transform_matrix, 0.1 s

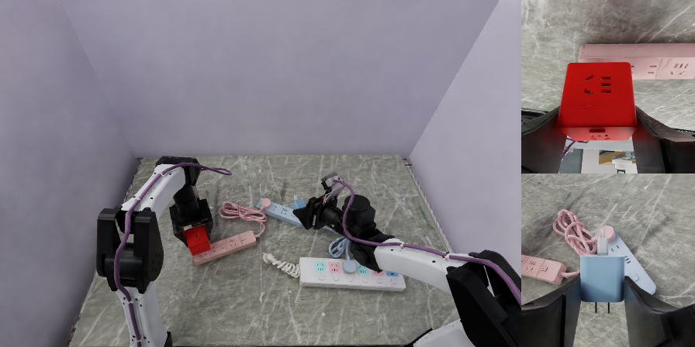R 381 -63 147, 74 63 -23, 59 -77 -23, 42. L 315 250 94, -13 -5 -99, 34 -94 0, 60. Camera -74 60 823, 66 0 -75, 0 -100 0
right matrix: 0.324 0.588 0.741 0.381 -0.036 -0.775 0.631 -0.063 0.945 -0.232 -0.230 0.147; gripper: 0.042
left matrix: 0.929 0.344 -0.134 0.315 0.341 -0.939 -0.046 0.250 -0.142 -0.003 -0.990 0.094; gripper: 0.060

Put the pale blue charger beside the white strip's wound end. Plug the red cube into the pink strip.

right matrix: 0.223 0.742 0.632 0.366 -0.008 -0.647 0.762 -0.019 0.975 -0.175 -0.138 0.151; gripper: 0.000
left matrix: 0.929 0.325 -0.178 0.304 0.318 -0.946 -0.070 0.245 -0.191 0.008 -0.982 0.099; gripper: 0.019
